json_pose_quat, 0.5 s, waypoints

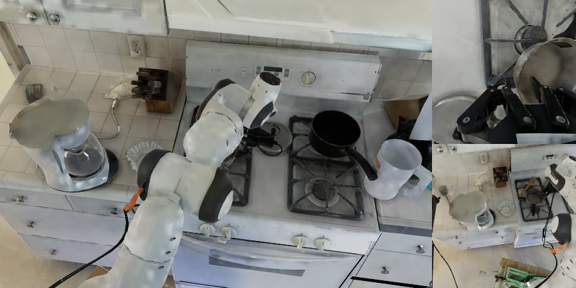R 699 80 92, -11 19 -98, -39 90 21, 39. Camera -83 -271 1201, 53 30 -79, 51 -86 1
{"arm": {"position": [0.699, 0.080, 0.092], "rotation": [0.034, 0.205, -0.973, -0.103], "gripper": 0.039}}

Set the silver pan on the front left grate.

{"arm": {"position": [0.701, 0.086, 0.065], "rotation": [0.024, 0.202, -0.974, -0.103], "gripper": 0.035}}
